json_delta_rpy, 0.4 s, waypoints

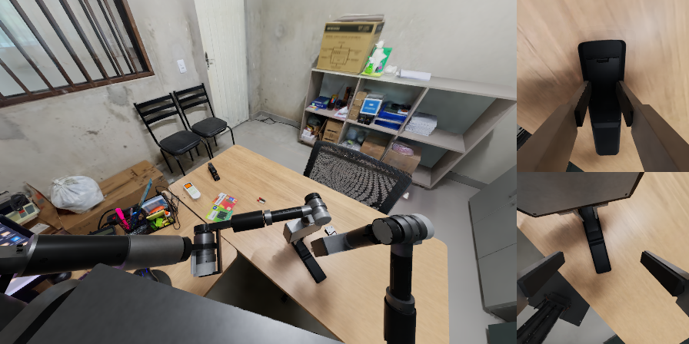R 438 -144 174, 27 14 -95, 44 -90 -1, 82. L 507 -69 39, -1 0 -100, 60 -80 0, 26. Base. Head 14 43. Camera 139 20 767, 71 18 -68, 24 -97 0

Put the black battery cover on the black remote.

{"right": {"position": {"x": 0.3, "y": -0.1, "z": 0.1}, "rotation": {"roll": -0.6, "pitch": 0.6, "yaw": -0.1}}, "left": {"position": {"x": 1.2, "y": -1.4, "z": -8.1}, "grip": 0.19}, "head": {"pan": -0.2, "tilt": -0.2}}
